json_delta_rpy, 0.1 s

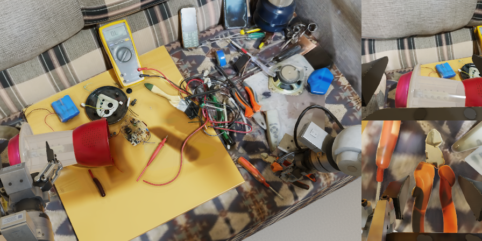R 301 -336 0, 30 18 -94, 50 -86 -1, 60. L 534 215 238, 94 -13 -30, -15 -99 -2, 98. Camera 123 51 1076, 35 -18 -92, -45 -89 0

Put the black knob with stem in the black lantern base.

{"right": {"position": {"x": -0.9, "y": -0.6, "z": 7.4}, "grip": 0.62}}
